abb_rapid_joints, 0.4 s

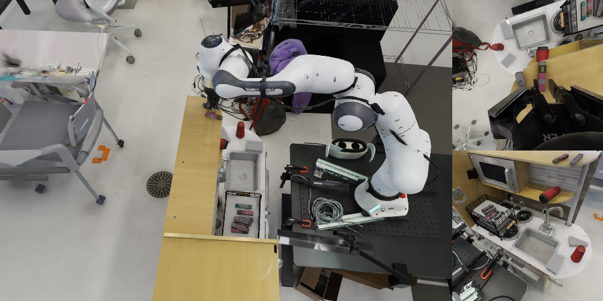R joints -17 39 4 -63 -3 102 -1, 719 -190 471, 0 1 -100, 21 98 1, 27. Camera 572 594 1469, 6 -51 -86, -99 -12 0
MoveAbsJ [-17.2,38.6,3.9,-62.6,-3.0,101.7,-1.1], vmax, fine, tool0;
g_MoveTo 27.1;

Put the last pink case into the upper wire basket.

MoveAbsJ [-16.9,38.5,4.0,-66.6,-3.6,105.3,-0.9], vmax, fine, tool0;
g_MoveTo 35.1;
